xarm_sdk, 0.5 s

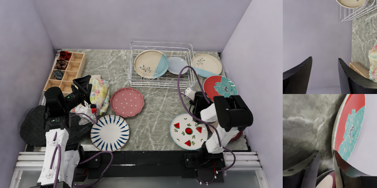R 339 -384 26, 77 -40 -50, 33 -42 85, 29. L 282 240 277, 70 -70 -12, -17 0 -99, 50. Camera -187 50 964, 51 -4 -86, -1 -100 4
right.set_servo_cartesian([339.5, -383.7, 25.9, 120.4, -10.8, 56.2])
right.set_gripper_position(283)
left.set_servo_cartesian([282.1, 240.4, 277.3, -96.9, -6.7, -134.2])
left.set_gripper_position(492)

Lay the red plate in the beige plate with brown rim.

right.set_servo_cartesian([359.2, -394.5, 23.4, 118.0, -12.9, 57.1])
right.set_gripper_position(210)
left.set_servo_cartesian([282.2, 240.5, 277.2, -97.0, -6.8, -134.2])
left.set_gripper_position(488)
